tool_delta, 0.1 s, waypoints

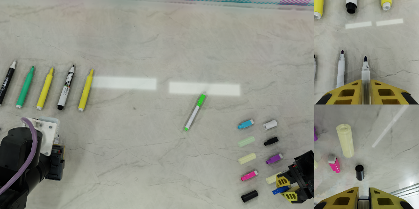R 279 688 61, -43 89 -15, 41 4 -91, 10. L -243 713 155, 5 83 56, 99 4 -14, 8. Camera 755, 0 94 35, 100 0 0

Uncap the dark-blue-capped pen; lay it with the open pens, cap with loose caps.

R517516522497501502490 L506506516494506502492
